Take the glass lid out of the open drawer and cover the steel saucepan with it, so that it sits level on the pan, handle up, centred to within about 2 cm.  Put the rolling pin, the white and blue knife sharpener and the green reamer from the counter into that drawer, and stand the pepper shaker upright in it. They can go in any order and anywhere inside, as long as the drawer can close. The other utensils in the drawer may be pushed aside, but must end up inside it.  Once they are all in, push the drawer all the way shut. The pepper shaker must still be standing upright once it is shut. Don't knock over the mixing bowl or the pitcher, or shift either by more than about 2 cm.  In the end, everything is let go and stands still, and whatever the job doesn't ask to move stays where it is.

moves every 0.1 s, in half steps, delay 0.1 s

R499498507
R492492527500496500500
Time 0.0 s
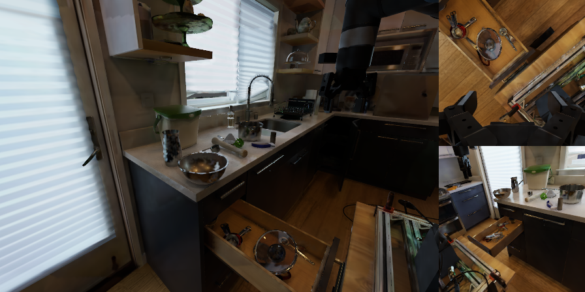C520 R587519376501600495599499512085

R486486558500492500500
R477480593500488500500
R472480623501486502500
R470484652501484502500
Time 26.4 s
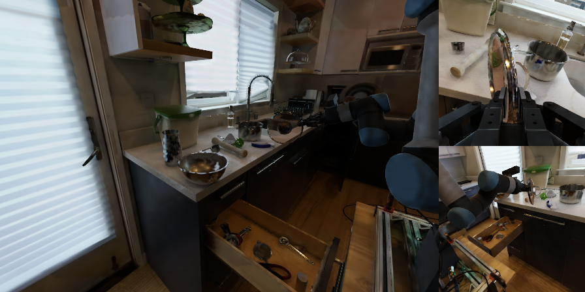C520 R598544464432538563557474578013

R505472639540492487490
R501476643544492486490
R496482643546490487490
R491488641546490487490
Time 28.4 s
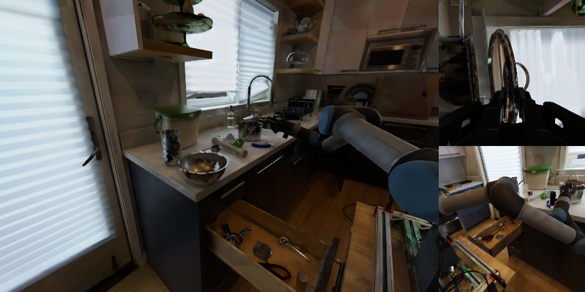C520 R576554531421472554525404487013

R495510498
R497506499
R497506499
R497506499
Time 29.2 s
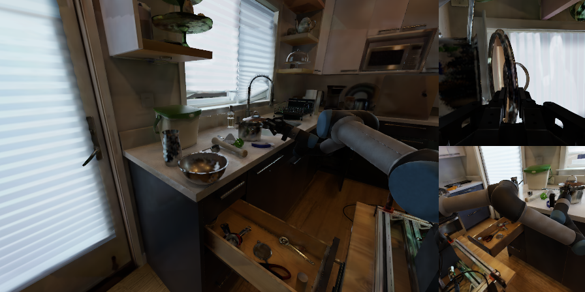C520 R575555530421471553525404485013

hold
R496512502
R493522503
R494520502
R495520504
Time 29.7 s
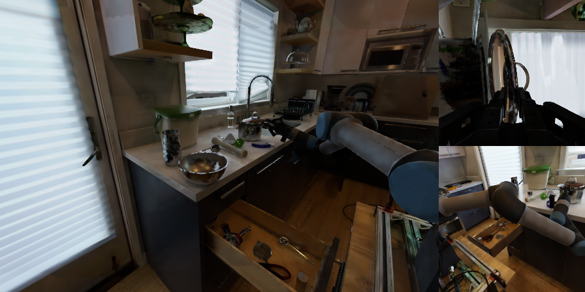C520 R574558530421471553525404485013

R493524505
R495520504
R499514503
R501510502
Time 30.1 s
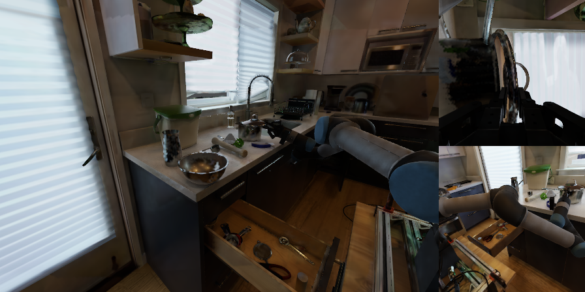C520 R573561531421471553525404485013

R501510502502500499529
R500506500499500498529
R500502500499500498529
R500500500500500500518
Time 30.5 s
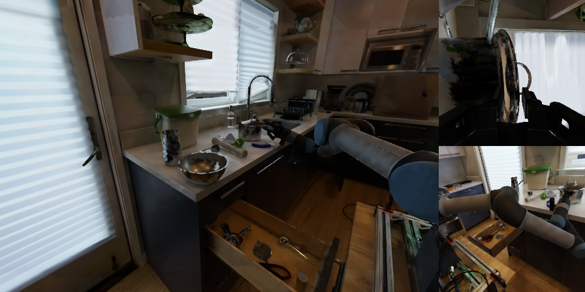C520 R573563531421471553525404485031

R503496501502500499505
R502500499
R500500500
hold
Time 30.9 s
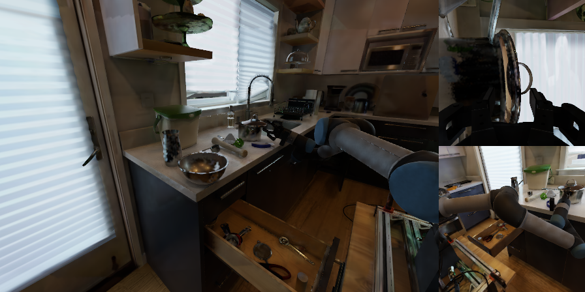C520 R573563531420471553524404485042

R501496502
hold
hold
hold
R510500493500500500540
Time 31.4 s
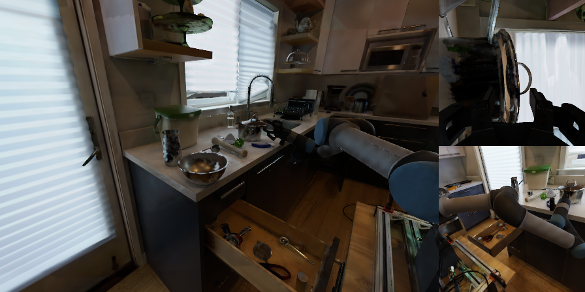C520 R573563531420471553524404484042

R520500487500500500540
R529500481500500500540
R526498484500500500527
R520488487500500500514
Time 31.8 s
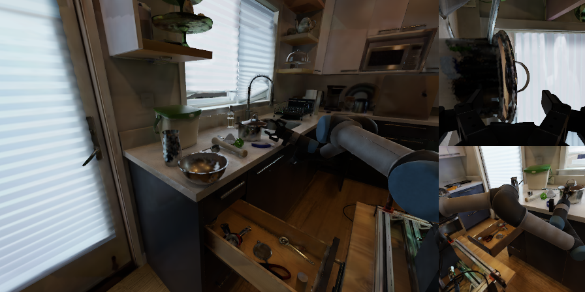C520 R577563529420471553524404485077

R517476488
R513474490
R516474491
R516474491
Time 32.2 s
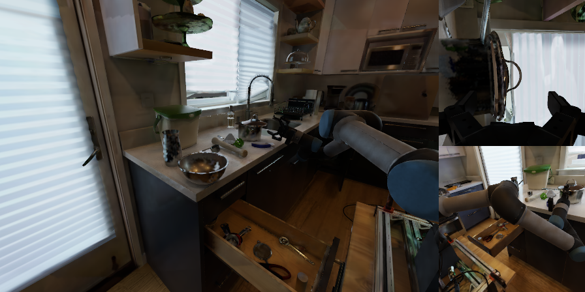C520 R579560527420471553524404485084

R516474491
R508472494
R506470498
R502466499
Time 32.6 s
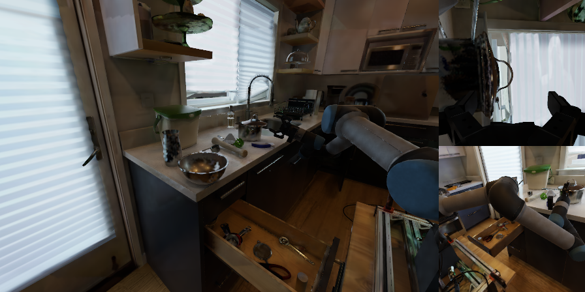C520 R581556525421471553524404485084

R504466498
R502464499
R504464498
R502478499
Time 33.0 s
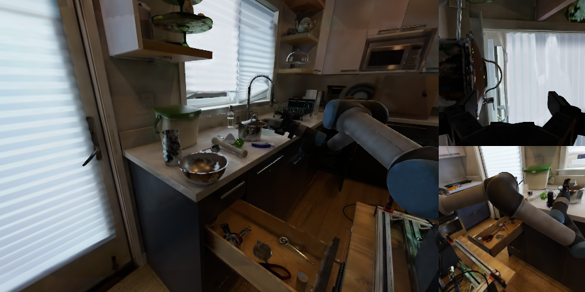C520 R582550525421471553524404484084

R502490499
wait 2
R499496503496500502500
R498486510489500505500
R494474522478500509500
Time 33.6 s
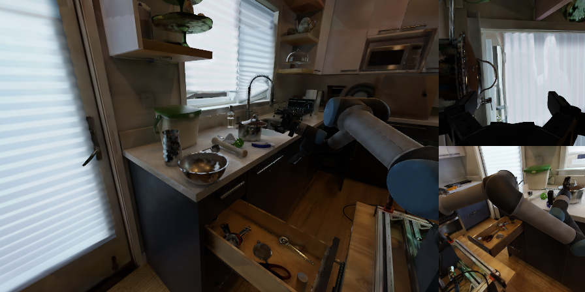C520 R582548526421471554525404486084

R490462533467500514500
R483456542458500518500
R481454547449502522500
R476456551440504523500
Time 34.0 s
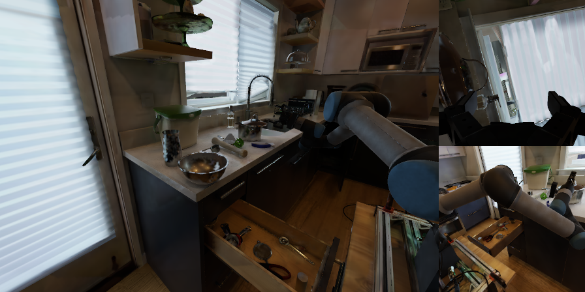C520 R580541532423477560534406507084

R474460550434506524500
R470468548430508524500
R470478541426510525500
R468492531425512523500
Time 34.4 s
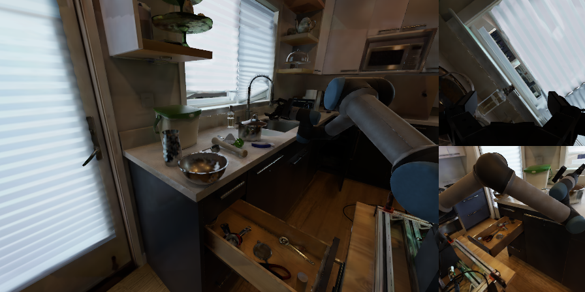C520 R576535541428493569548423542084

R467502519424514522500
R467514505427516518500
R471522493428516516500
R472528481433516511500
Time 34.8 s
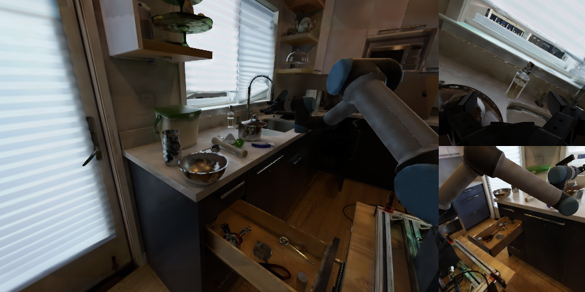C520 R570536544434518573561457566084

R475530472437516510500
R478532464444516507500
R483530461452514505500
R486526462461512501500
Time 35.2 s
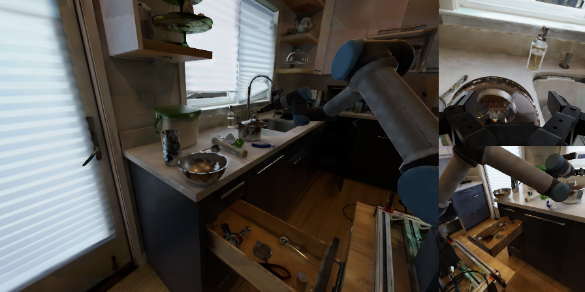C520 R566542539440543567570488570084

R489520470472510501500
R493512479483506501500
R496506491494502501500
hold
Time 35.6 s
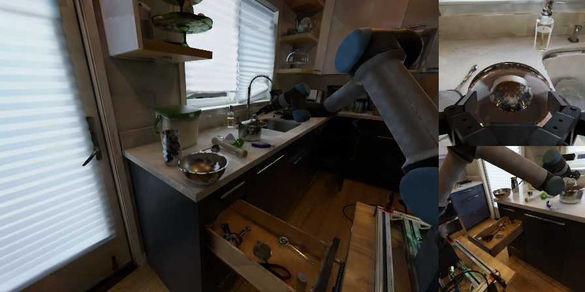C520 R565545535443553563574500567084

hold
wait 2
R492506508
R485512515
R480518519
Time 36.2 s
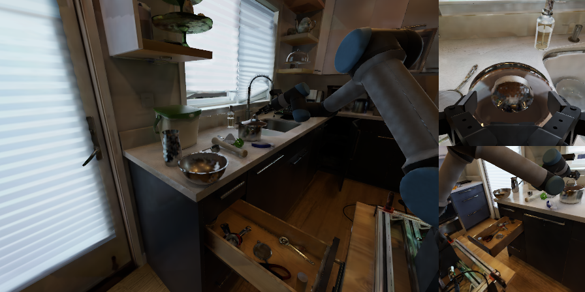C520 R564545535443553563574500567084

R478520520
R480522519
R481524521
R481526521
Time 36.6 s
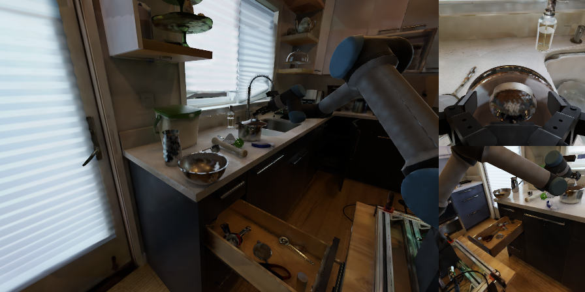C520 R560548539443553563574500567084

R486522517
R488518512
R492516508
R492514508
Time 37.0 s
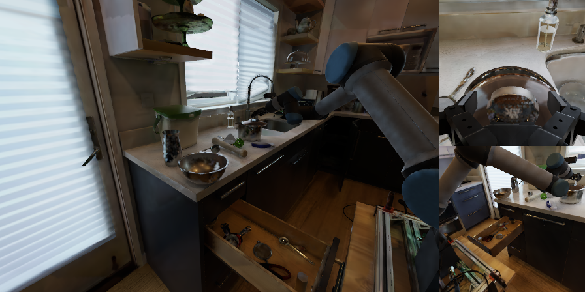C520 R558550541443553563574500568084

R496512506
R497510503
R499510503
R499510503
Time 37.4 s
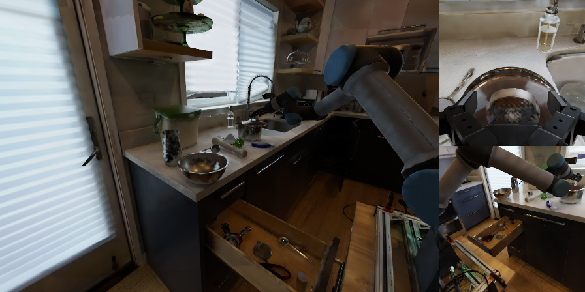C520 R557551542443553563574500568084

R499510503
R498506501
hold
R498502501500498500460
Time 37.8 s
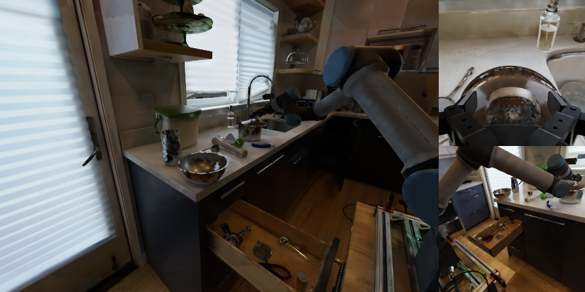C520 R557552542443553563574500567084

R500502500500498500460
R500500500500498500460
R503500501500500500460
R503500501500500500460
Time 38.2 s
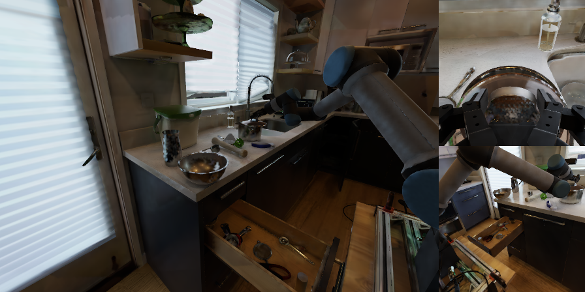C520 R557552542442553562573500568058

R503500501500500500460
R500500500500500500460
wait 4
R499494503
R497486503
R488488512
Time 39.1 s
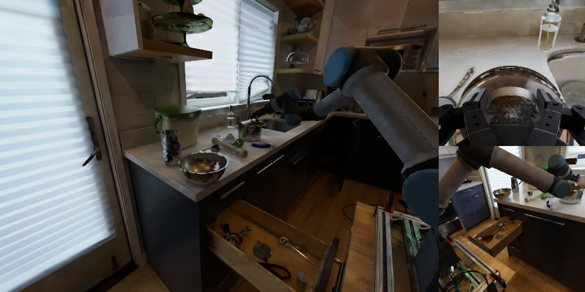C520 R557552542442553562573500568058

R479492518
R480494515
R480496515
R478498516
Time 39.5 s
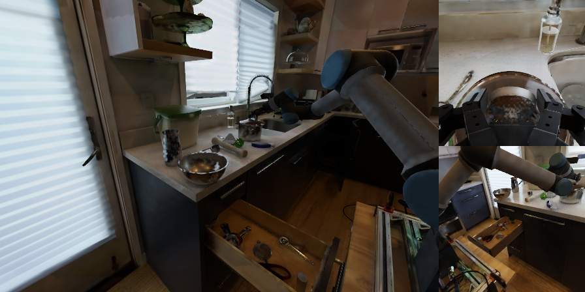C520 R555551545442553562573500568058

R478498516
R488504507
R496510500
R497508499
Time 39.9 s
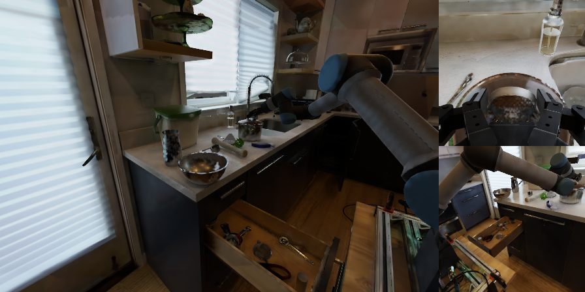C520 R552552547442553562573500568058

R497504499
R496500500500500500517
R496500500500500500517
R497500499500500500517
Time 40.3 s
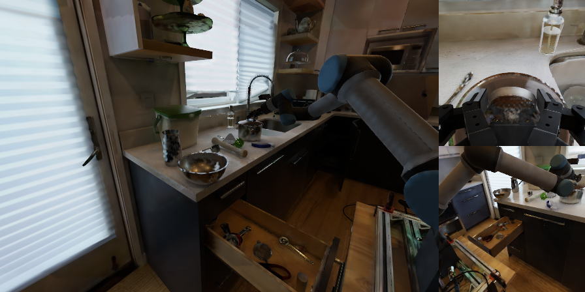C520 R552553547442553562573500568061

R497500499500500500512
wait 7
R504488498
R507476495
R508466492
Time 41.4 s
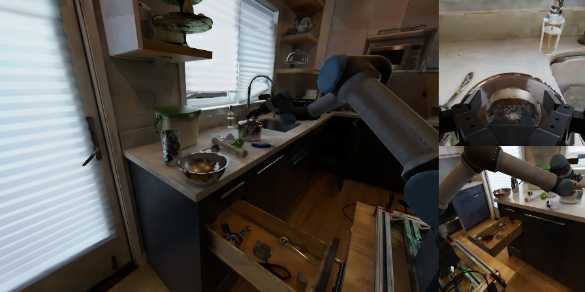C520 R552552547442553562573500568075

R506474493
R507472495
R508468494
R511460491
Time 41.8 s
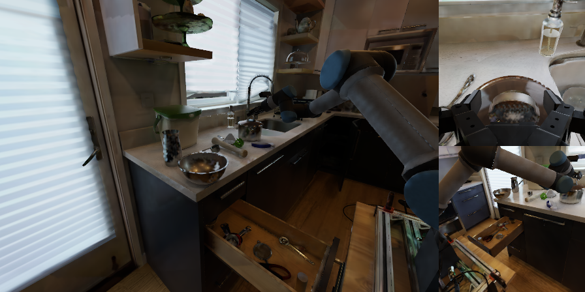C520 R553548546443554562573500568075

R508470494
R506480498
R504488500
R504490498
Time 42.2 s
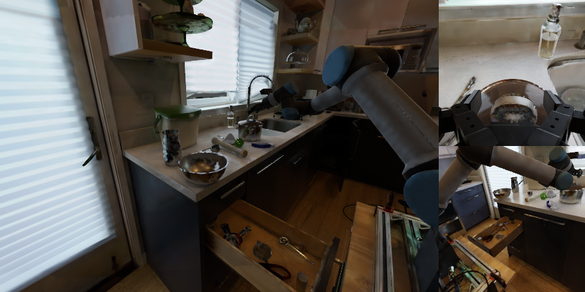C520 R553545545443554562574501568075

R504490498
R502490499
R503490501
R502494499
R502496499
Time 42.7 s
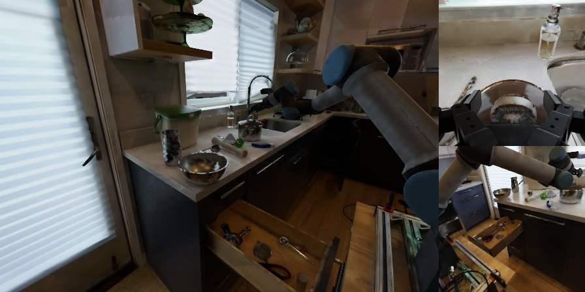C520 R554544545443553562573500568075

hold
hold
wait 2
R502500499500498496500
R505504491498494486500
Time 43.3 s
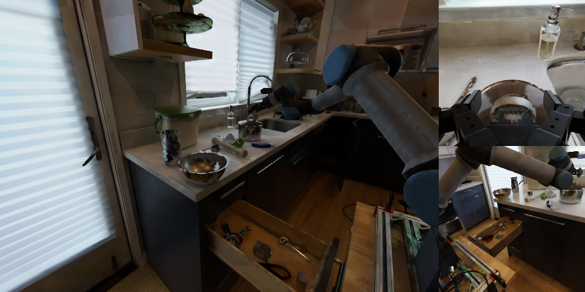C520 R554544545443553562573500568075

R511510480494490470500
R517516464490482456500
R523520447489474448500
R527522432485468445500
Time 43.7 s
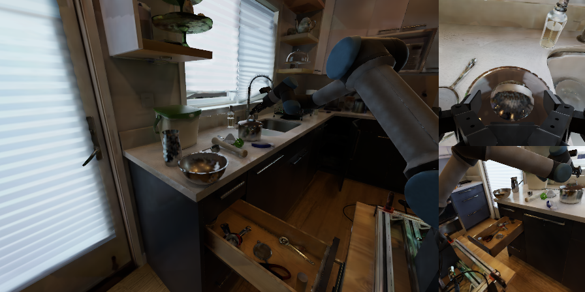C520 R557546540450567555567489574075

R529520420483464446500
R528514418482464453500
R525510426484468463500
R515506450490480476500
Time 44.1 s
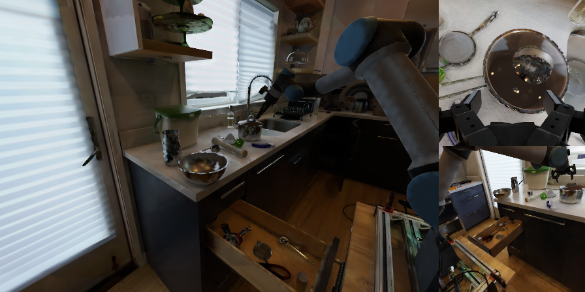C520 R562549527464585538544480588075

R507504475495490489500
R499504494
R498504496
R499504498
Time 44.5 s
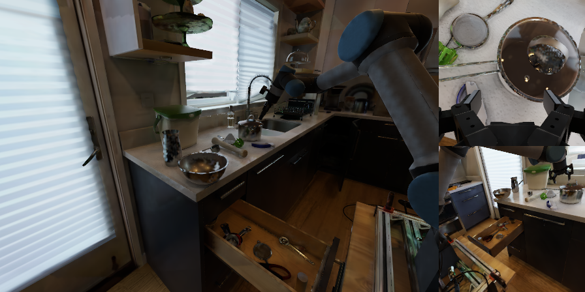C520 R564549523468589533536479591075

R499506498
R497504499
R499504498
R499504498
R500504500
hold
R508522492497496493500
R530568470484484474500
R559620440471466454500
R578642414460452443500
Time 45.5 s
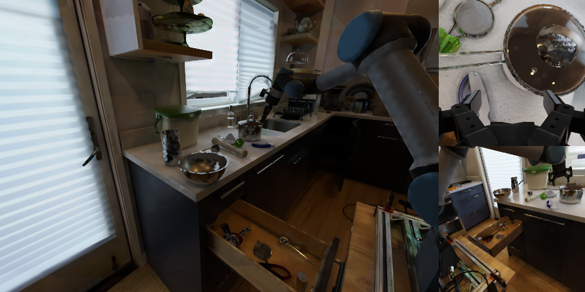C520 R567556519475593526529482594075

R577626410460448447500
R557584430467460464500
R527538467484480483500
R505510491496496495500
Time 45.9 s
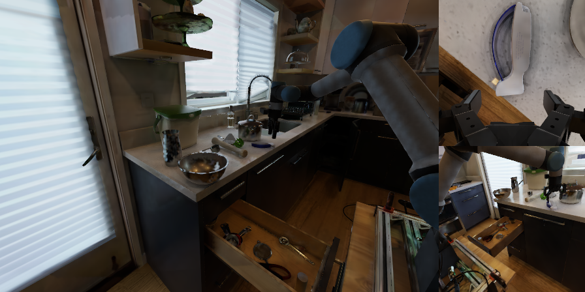C520 R579575505499600501498499600075

hold
hold
hold
hold
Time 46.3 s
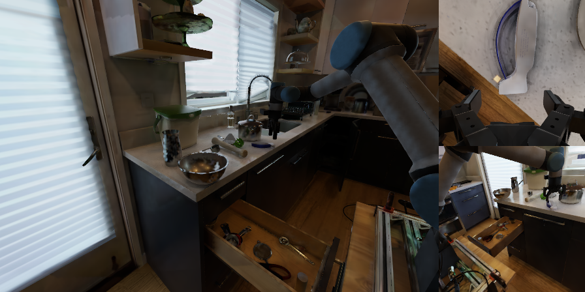C520 R579576504500600500498500600075

R500512500
R503522501500502500500
R502532499500504500493
R502532499500504500493
R502534499500502500494
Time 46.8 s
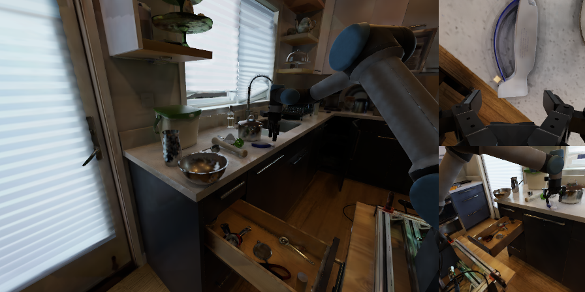C520 R579580505500600500499500600071

R502532499
R502530499
R502526499
R502522499
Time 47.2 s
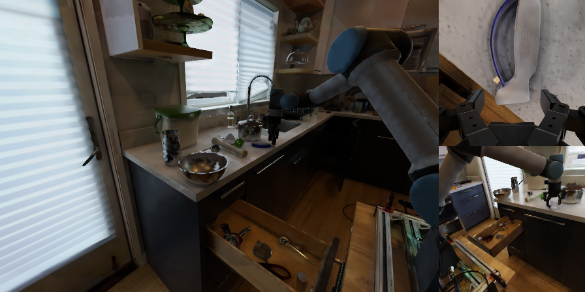C520 R579584505500600500499500600068

R501518497
R501516497
R504514498
R502512499
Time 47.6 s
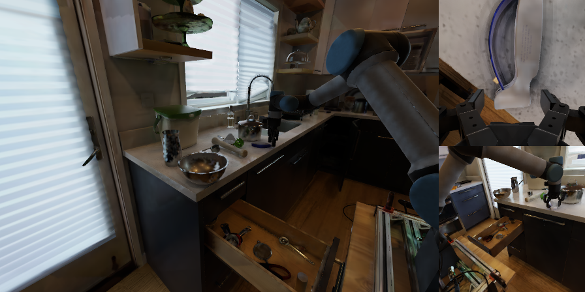C520 R579587505500600500499500600068

R502508499
R501506497
R502504499
R502504499
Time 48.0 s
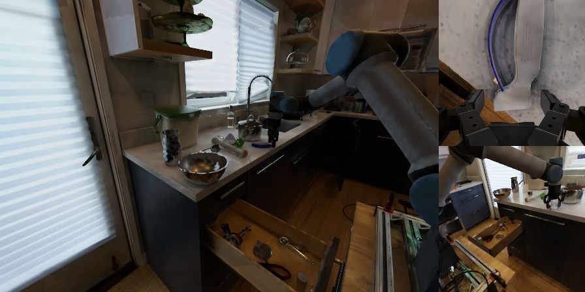C520 R580588505500600500499500600068

hold
hold
R502502499500502500460
R502502499500502500460
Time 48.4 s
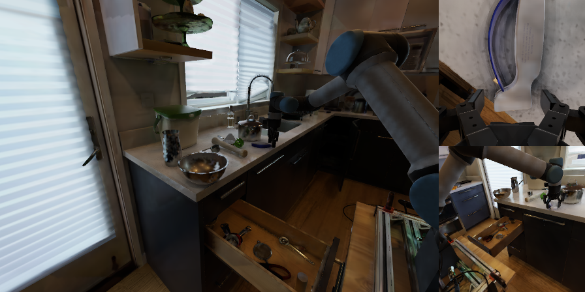C520 R580588505500600500499500600067

R500502500500500500460
R500500500500500500460
R500500500500500500460
R500500500498500501460
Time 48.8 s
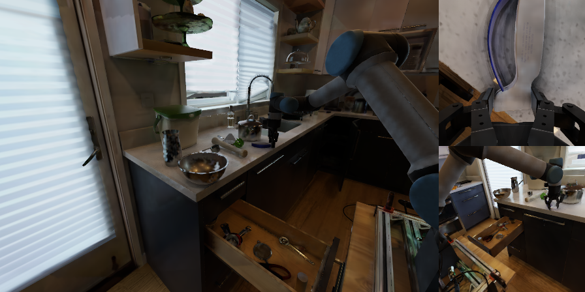C520 R580589505500600500500500600043

R500500500498500501460
hold
hold
hold
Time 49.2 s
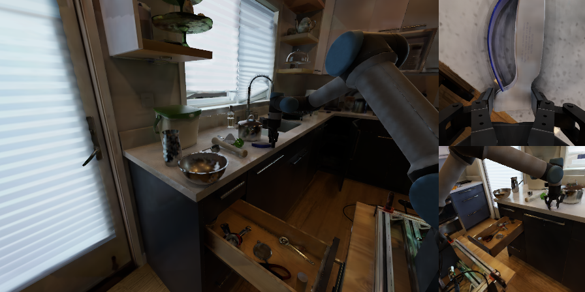C520 R580589505500600499500501600043

hold
R500488500
R500476500
R500476500
R499470503
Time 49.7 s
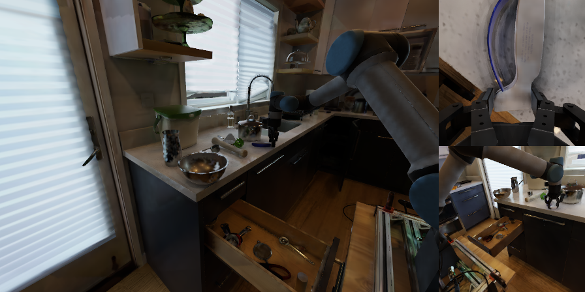C520 R580587504500600499500501600043

R499466503
R499468503
R499478503
R500486504
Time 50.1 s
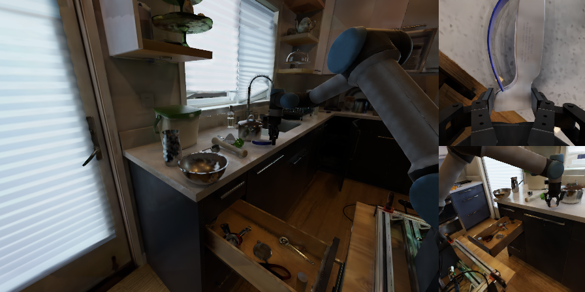C520 R580584504500600498500502600043

R500488504
R499488503
R497488503
R499492503
R499496503
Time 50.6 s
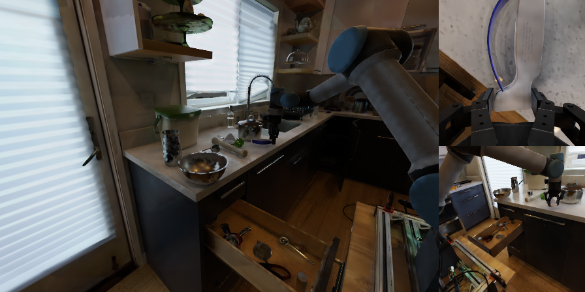C520 R580583504500600499500501600043

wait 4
R498500494
R495500483504504500490
R488500466507508501490
R483500446512514502490
